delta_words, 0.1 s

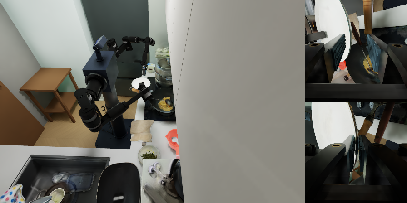R -101 878 1009, -8 69 72, 8 73 -68, 6. L -86 852 1212, -11 71 -70, 15 71 69, 33. Camera 1159, 0 72 70, 100 0 0

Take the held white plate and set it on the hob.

R right 0 tipaway 0 close 6 L left 2 down 1 near 11 tipnear 2 ccw 1 tipleft 2 open 1
